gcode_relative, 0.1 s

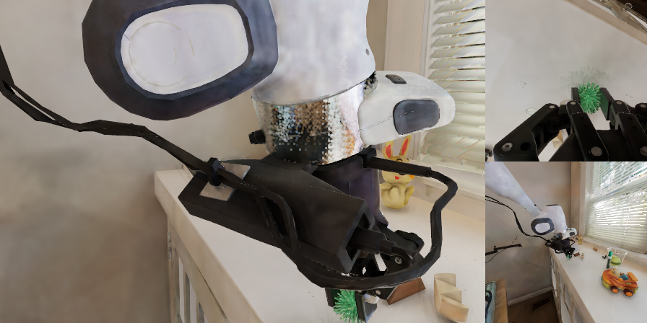R 524 -144 35, 35 4 -94, -10 100 1, 28. Camera 217 -352 238, 63 75 -20, 77 -64 0

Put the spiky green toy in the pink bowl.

G91 G1 X3.1 Y4.1 Z20.9 A0.0 B0.0 C0.0 S0.1
